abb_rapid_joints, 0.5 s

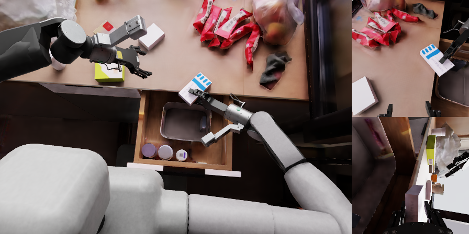R joints 38 96 -75 -111 -33 -33 -23, 358 -207 16, 48 82 -31, 21 23 95, 38. L joints -107 39 104 -106 -91 44 -12, 433 -33 94, 22 -58 -79, -95 -31 -4, 70. Camera 108 -161 759, 22 2 -98, 7 -100 0
T_ROB_R: MoveAbsJ [38.0,95.5,-74.5,-111.4,-32.6,-33.2,-22.9], vmax, fine, tool0;
T_ROB_R: g_MoveTo 37.7;
T_ROB_L: MoveAbsJ [-107.1,39.2,104.1,-105.6,-91.0,43.7,-11.8], vmax, fine, tool0;
T_ROB_L: g_MoveTo 69.7;

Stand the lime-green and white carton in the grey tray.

T_ROB_R: MoveAbsJ [38.6,96.2,-73.7,-112.1,-31.5,-34.1,-21.8], vmax, fine, tool0;
T_ROB_R: g_MoveTo 25.3;
T_ROB_L: g_MoveTo 70.4;
